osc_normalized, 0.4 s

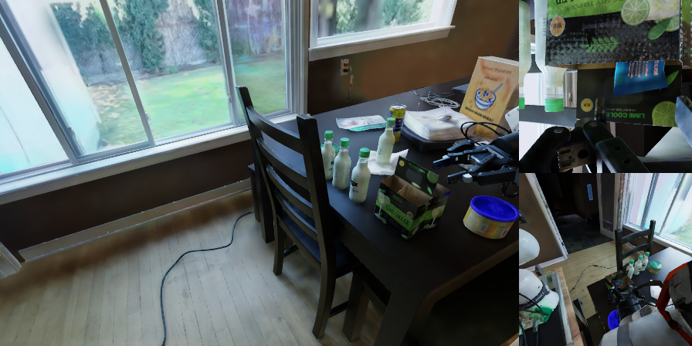R 366 -177 151, 44 83 -33, -88 47 0, 56. Camera 105 394 494, 77 -33 -54, -44 -89 -8

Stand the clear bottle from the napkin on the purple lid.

[0.260, -0.191, 0.125, -0.306, 0.168, 0.000, -0.27]
